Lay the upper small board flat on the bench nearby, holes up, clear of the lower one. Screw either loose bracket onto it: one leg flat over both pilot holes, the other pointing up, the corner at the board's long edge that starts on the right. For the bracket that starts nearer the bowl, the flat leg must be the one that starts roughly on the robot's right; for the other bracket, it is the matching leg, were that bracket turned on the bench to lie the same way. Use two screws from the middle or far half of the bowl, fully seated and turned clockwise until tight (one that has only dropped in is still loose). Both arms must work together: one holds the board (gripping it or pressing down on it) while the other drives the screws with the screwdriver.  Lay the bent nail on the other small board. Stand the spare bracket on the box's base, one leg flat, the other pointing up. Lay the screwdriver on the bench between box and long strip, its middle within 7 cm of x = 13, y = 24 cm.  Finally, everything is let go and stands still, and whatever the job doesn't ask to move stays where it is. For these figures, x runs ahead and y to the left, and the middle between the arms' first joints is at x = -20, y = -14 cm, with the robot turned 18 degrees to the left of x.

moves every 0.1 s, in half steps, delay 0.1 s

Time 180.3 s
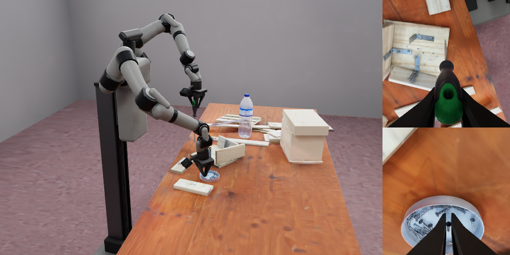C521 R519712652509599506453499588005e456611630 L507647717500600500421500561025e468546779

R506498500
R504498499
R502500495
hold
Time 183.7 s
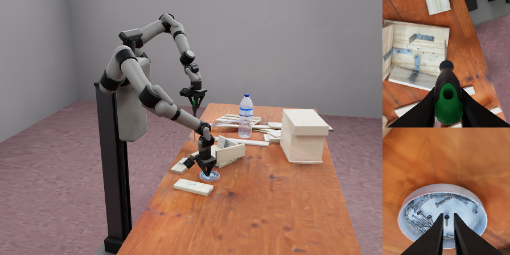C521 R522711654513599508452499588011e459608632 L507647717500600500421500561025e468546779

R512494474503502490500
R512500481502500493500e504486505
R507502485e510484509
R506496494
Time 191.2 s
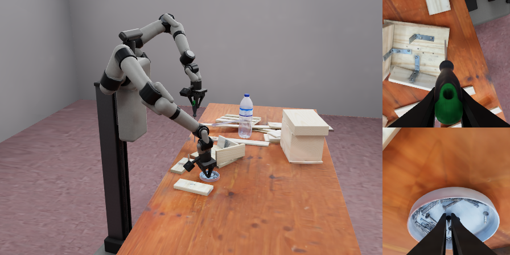C521 R521713651514599508458499591005e460605634 L507647717500600500421500561025e468546779

R495472493492532513495
R494478500493534515495
R489482504494534519495
R490484508496532518495
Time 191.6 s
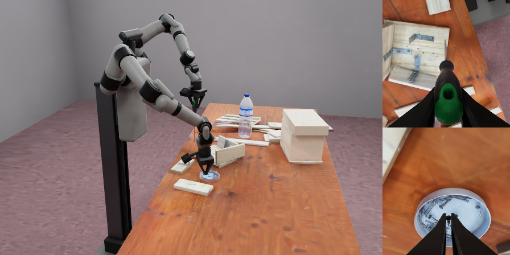C521 R519709650505600502478499598005e460603633 L507647717500600500421500561025e468546779

R488484508496532518495
R484486508498532518495
R484484508498532518495
R484482508500532517495
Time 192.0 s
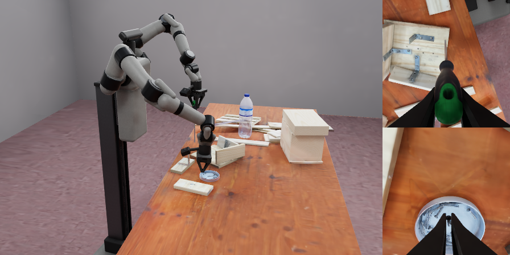C521 R514707652489599501506499600005e462603635 L507647717500600500421500561025e468546779

R486482509500532517495
R482484509502532518495
R479488507502532518495
R477490506504532518495
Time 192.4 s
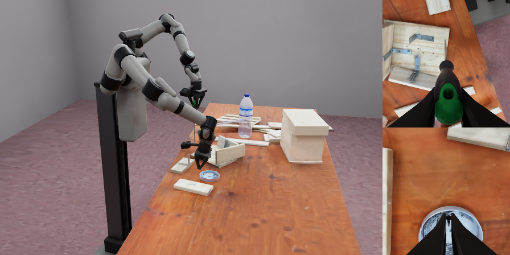C521 R510704656476597509530498595005e462602635 L507647717500600500421500561025e468546779

R478490504504534518495
R475490502504534518495
R472490499504534518495
R472490499505534515495
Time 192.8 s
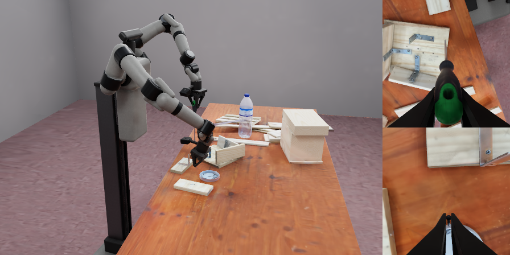C521 R505703659469593520550498587005e461602634 L507647717500600500421500561025e468546779

R473490503509534514495
R472492504510534516495
R470494504510534516495
R469496507512534515495
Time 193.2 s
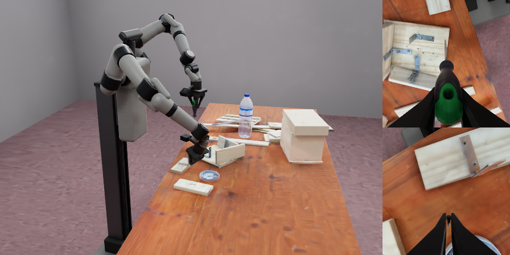C521 R500701661466587537572499570005e456601630 L507647717500600500421500561025e468546779

R469496507514534514495
R468498505513534512495
R469498507515534512495
R474498511516536509495
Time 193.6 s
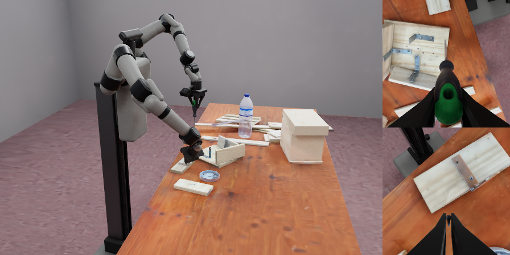C521 R494700664469579553586500551005e450600625 L507647717500600500421500561025e468546779

R475498509518536509495
R475498509518534509495
R477500506517536507495
R478500510518536504495
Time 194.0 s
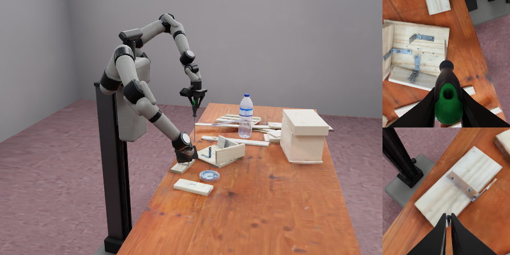C521 R490699667480569569596499528005e443601621 L507647717500600500421500561025e468546779

R477502508518536504495
R479502507518536504495
R482502509518536504495
R484502508520536502495
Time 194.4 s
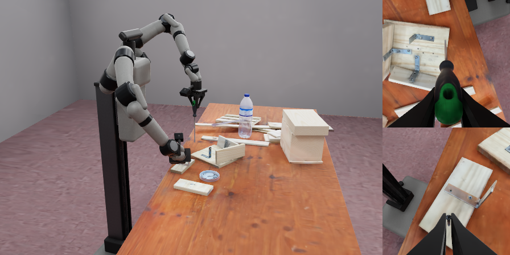C521 R486700669498559581600499503005e436603618 L507647717500600500421500561025e468546779

R486502507519536500495
R489500504511520500495
R491500505513520500495
R498496507516526497495e472518493
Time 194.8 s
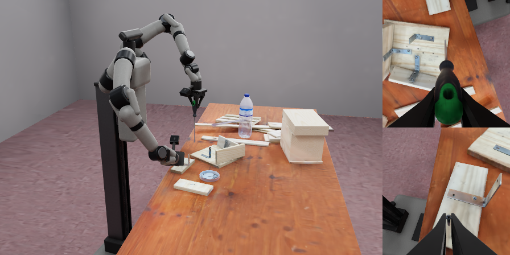C521 R484701671511551585599500487005e431606617 L507647717500600500421500561025e468546779

R494500502512522498495
R491504503512522498495
R501498504513528493495
R505496502511522494495
